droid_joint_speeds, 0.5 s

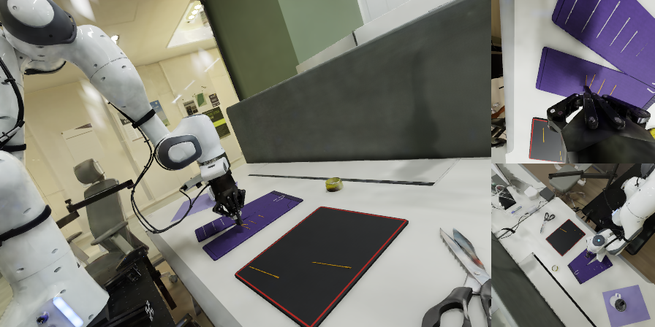R joints 12 23 -8 -144 17 166 65, 449 12 42, 0 0 -100, 97 23 0, 0. Camera 167 -677 353, 48 86 -20, 77 -52 -37

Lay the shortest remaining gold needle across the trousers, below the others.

[-0.02, 0.13, 0.08, 0.02, 0.15, 0.11, 0.10, 1.00]
